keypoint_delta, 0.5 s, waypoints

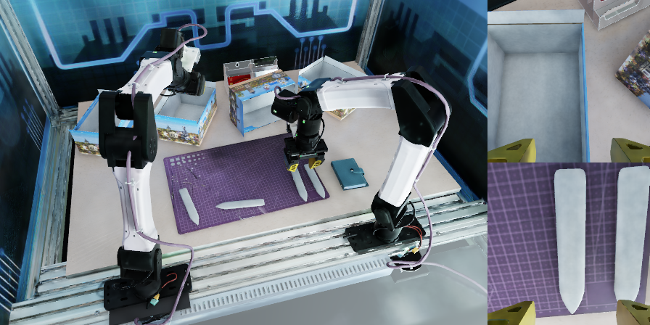R 158 778 712, 0 100 0, 98 0 19, 44. L -160 656 918, 16 74 66, 97 0 -24, 42. Camera 856, 0 73 68, 100 1 0

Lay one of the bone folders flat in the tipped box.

R501557484504501501495501499 L500500500505500499496500501
